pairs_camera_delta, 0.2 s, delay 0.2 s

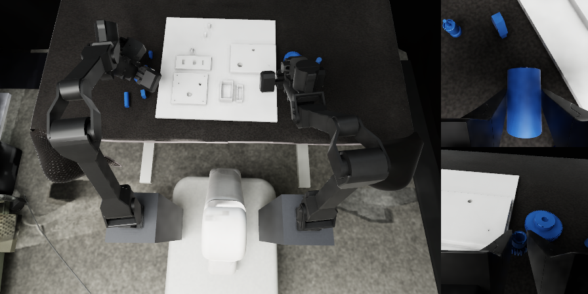R 204 -244 886, -7 -69 72, 100 -8 2, 12. L -252 -238 924, 23 -10 97, 86 48 -15, 30. Camera 838, 0 -29 -96

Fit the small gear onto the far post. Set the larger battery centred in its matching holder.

R: position x=-96 y=-74 z=+17 rotation rx=+1.2 ry=-2.3 rz=-7.6 grip=-5 | L: rotation rx=+0.0 ry=+0.0 rz=-0.1 grip=-5
